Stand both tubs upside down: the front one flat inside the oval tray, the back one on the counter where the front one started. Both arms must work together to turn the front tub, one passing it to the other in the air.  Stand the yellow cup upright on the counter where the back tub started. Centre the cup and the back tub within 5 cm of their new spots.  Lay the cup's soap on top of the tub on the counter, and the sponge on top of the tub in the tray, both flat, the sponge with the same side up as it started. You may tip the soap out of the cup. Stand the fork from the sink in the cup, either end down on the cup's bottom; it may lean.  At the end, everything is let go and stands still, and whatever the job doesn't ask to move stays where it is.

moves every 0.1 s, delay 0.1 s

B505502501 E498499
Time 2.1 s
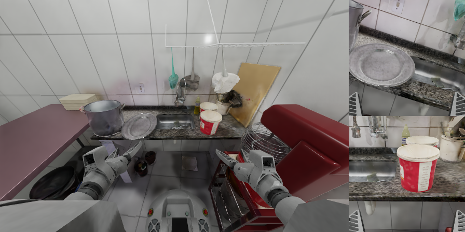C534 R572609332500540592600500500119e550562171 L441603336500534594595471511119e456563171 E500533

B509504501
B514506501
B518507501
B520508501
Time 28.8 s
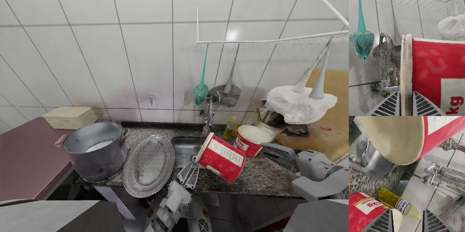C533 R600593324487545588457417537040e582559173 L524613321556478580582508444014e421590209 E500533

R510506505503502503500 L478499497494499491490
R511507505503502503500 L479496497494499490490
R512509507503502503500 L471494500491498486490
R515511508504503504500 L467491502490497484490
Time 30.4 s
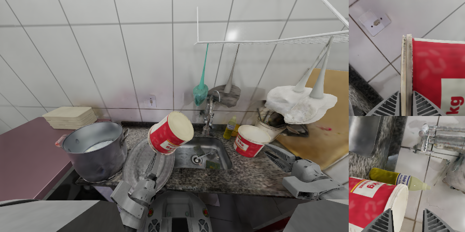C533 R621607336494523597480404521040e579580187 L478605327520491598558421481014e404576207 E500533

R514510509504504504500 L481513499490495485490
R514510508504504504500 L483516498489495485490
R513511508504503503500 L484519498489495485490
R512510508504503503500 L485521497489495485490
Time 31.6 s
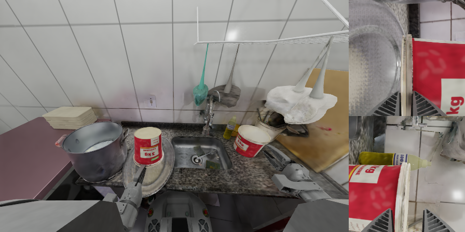C533 R633617345504505600496400505040e577591200 L459632324503529596503404529014e398567206 E500533

R506507505502502502500 L496519500499500498490
R504505504 L497513501e503501496
R504506503501501501500 L499511501e504501495
R504505503502502501500 L500511499
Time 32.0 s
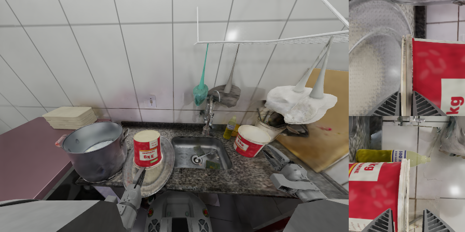C533 R634618346506503600498400503040e576592203 L457638324504530595502404530014e398568205 E500533

R503505503 L499509500
R503505502 L500506502
R503505502500501501500 L500505502
R502504502 L501505501
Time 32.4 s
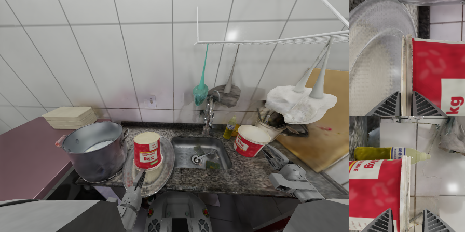C533 R636619347507501600499400501040e576594204 L457642324503530595502405530014e399569205 E500533

R502503502501501501500 L501505500
R502503502 L501505500
R502504501 L501504501
R501503500 L501502501
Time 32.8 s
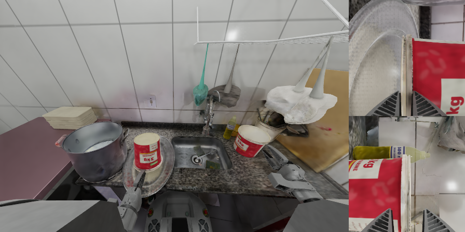C533 R636620348508500600500400500040e576594205 L456643324503530595502405530014e400570205 E500533

R501503500
R500502501
R500502501
hold
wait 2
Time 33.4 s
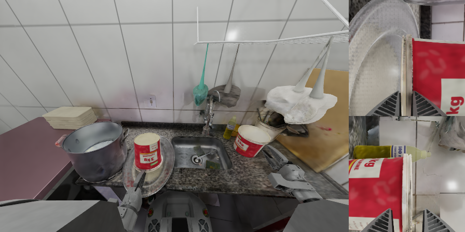C533 R636620348508500600500400500040e576595207 L457644324504530595501404530014e400570205 E500533

hold
R501500515 L500500500499500500507
R501500529 L500499500
R502498527 L499498500500500500514
R502497518 L497499499500500501505
R502499508501500500479 L498500498500500500512
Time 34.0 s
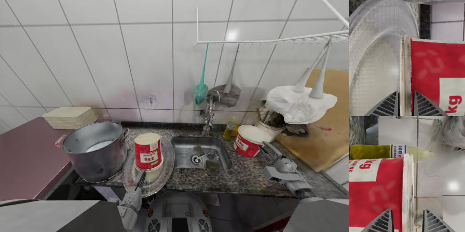C533 R636620357508500600500400500040e578597211 L457643324504530595501404530022e399569205 E500533

R501500503501500500479 L499500499499500500508
R500500500500500500470 L500501499499500500518
R499499500500500500483 L500500499500500500513
R500499500500500500505 L499499499500500500519
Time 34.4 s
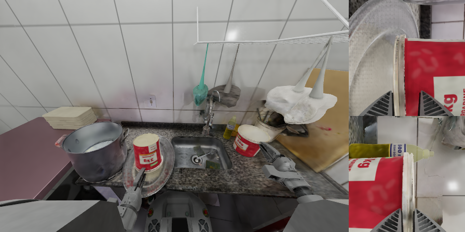C533 R637620358508500600500400500014e578597213 L457643324504530595501405530036e399569205 E500533

R500499499500500500506 L499500499499500500513
R500499499500500500486 L500496492499500500512
R500500499500500500484 L499492484500500500506
R500495497500500500487 L498488476
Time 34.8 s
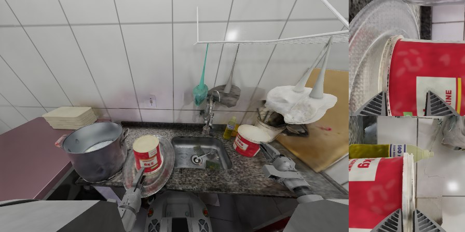C533 R637620358508500600500400500014e578597212 L456641321504530595501405530054e398567204 E500533

R500490496500500500487 L498488475
R501488495500500500487 L499491478
R500491496 L500490484e501489488
R500493497 L501489488e502491489
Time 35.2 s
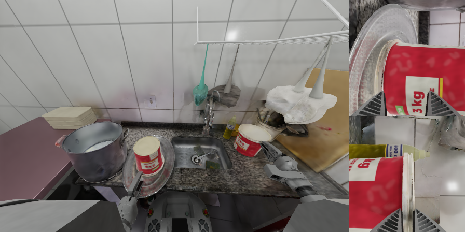C533 R636617357508500600500400500014e578596211 L456638314504530595501405530054e397562200 E500533

R500494497 L503491489
R500494498 L503492492500499500500
R500495498 L501493494
R500496498 L500495495
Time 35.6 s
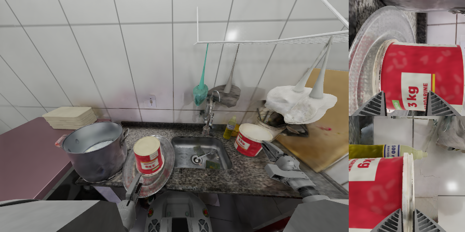C533 R636615356508500600500400500014e577596209 L456635309503530595501405530054e398559197 E500533

R500497498 L500495496
R500496499 L501494496
R501496499 L501494496
R501496499 L501494496
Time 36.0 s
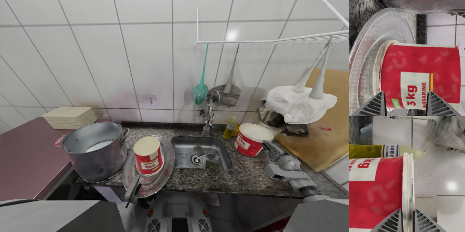C533 R636615356508500600500400500014e577596209 L456634308503531595501405531054e398558196 E500533

R500497499 L501495498
R500497499 L501497499
R500498499 L501498500
L501498500
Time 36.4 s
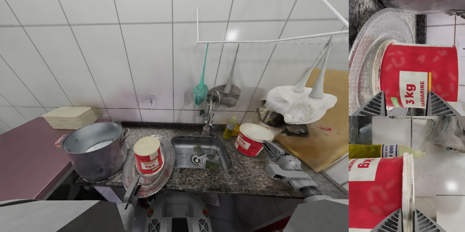C533 R636614355508500600500400500014e577596209 L457633307503531595501405531054e398557196 E500533

L500498500
L500498500
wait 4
R500494498501501509490
R499489496502502517490
R498488495502502519490
R498488494502502519490
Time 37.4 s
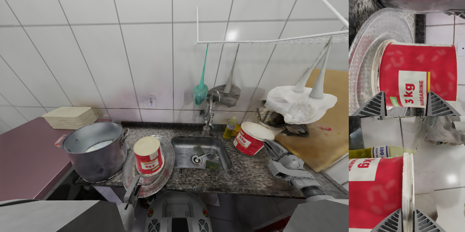C533 R636611354510499600516401498014e575595208 L457633307503530595501405530054e398557196 E500533

R499488494502502520490
R500490494501502520490
R500494494501502519490
R499496494501502519490
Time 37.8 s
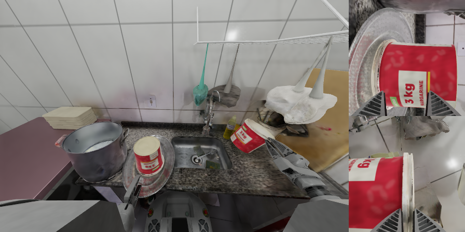C533 R636605352512500599543410495014e572595205 L457633307503530595501405530054e398557196 E500533

R497501494501502520490
R496505494501502520490
R496509494501502521490
R496511493501501521490e494495491
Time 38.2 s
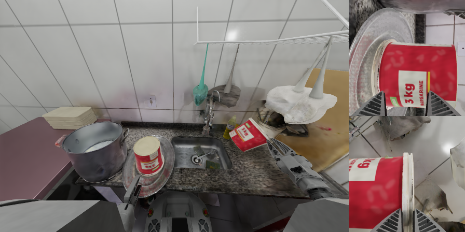C533 R635604350515501599567426491014e568593203 L457632307503530595501405530054e398557196 E500533

R495515493500501520490e495495492
R494518493500501520490
R493520493501501520490
R493522493501501520490
